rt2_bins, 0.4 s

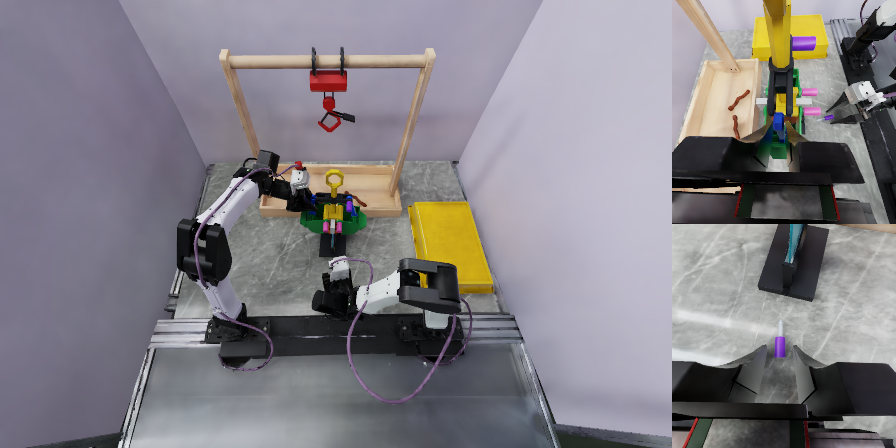R 164 -2 22, 85 17 -50, 19 -98 -1, 43. L 347 64 229, -5 -93 -35, -100 6 -2, 20. Camera -184 0 968, 53 -1 -85, -1 -100 0

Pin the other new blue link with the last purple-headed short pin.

0 128 128 128 128 128 128 128 128 130 127 115 129 128 197
